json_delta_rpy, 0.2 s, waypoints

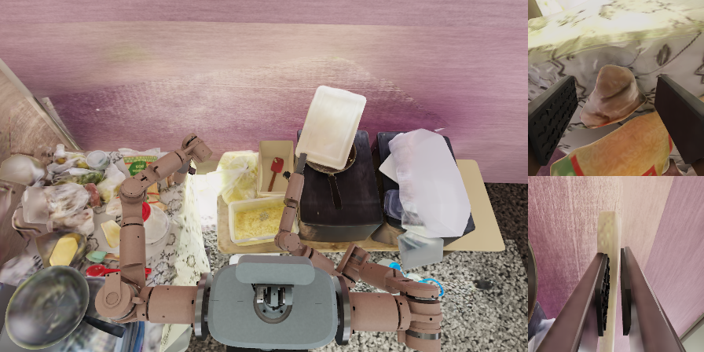R 553 -109 471, 94 -23 24, -23 9 97, 7. L 578 425 234, 1 34 -94, -100 9 2, 59. Camera -94 19 1506, 48 2 -88, 3 -100 0

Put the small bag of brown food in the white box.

{"right": {"position": {"x": 0.6, "y": -1.8, "z": 1.1}, "rotation": {"roll": -0.1, "pitch": -0.1, "yaw": -0.1}, "grip": 0.00}, "left": {"position": {"x": 1.0, "y": 2.7, "z": -15.1}, "rotation": {"roll": 0.0, "pitch": 0.0, "yaw": -0.4}, "grip": 0.73}}
